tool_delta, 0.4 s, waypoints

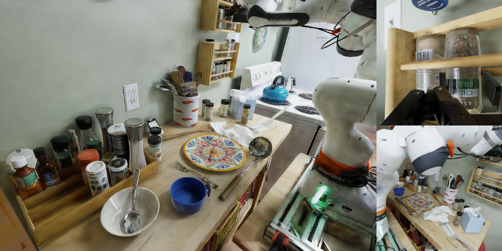R 248 -93 1257, -17 40 90, -98 -1 -18, 48. Camera 460, 2 45 89, 100 -5 0

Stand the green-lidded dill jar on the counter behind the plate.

R499499496501500500499
